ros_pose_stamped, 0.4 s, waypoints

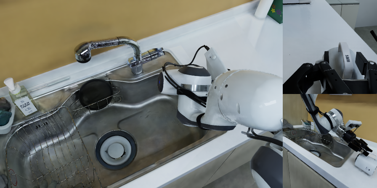R 544 -212 106, -25 -93 -28, -97 26 0, 50. Camera 239 391 815, 51 -27 -82, -48 -88 0
pose: {position: {x: 0.5438, y: -0.2115, z: 0.1056}, orientation: {x: 0.486, y: -0.635, z: 0.366, w: 0.476}}
gripper: {position: 0.0500}

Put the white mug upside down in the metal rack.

gripper: {position: 0.0065}
